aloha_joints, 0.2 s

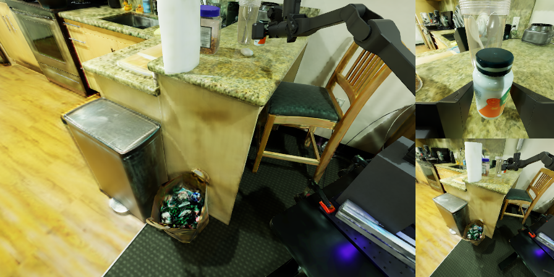R joints -12 159 134 8 0 0, 728 -152 87, 94 -19 -29, -20 -98 0, 47. Camera 12 604 329, 61 -42 -67, -53 -85 5
[-0.205, 2.774, 2.334, 0.138, 0.000, 0.000, 0.54]

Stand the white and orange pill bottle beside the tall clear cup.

[-0.206, 2.779, 2.333, 0.143, -0.004, -0.001, 0.41]
